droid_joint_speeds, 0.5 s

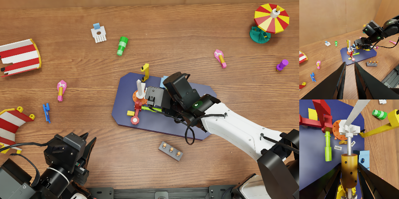R joints 36 93 51 -16 4 -46, 319 -30 77, 47 26 -85, 88 -22 42, 36. L joints 46 26 52 -89 63 61, 142 181 282, 79 -46 -41, -50 -86 -1, 21. Camera 30 36 886, 33 -1 -94, -2 -100 0

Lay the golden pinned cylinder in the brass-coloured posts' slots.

[0.00, 0.00, 0.00, 0.00, 0.00, 0.00, 1.00, 0.00, 0.00, 0.00, 0.00, 0.00, 0.00, 0.76]
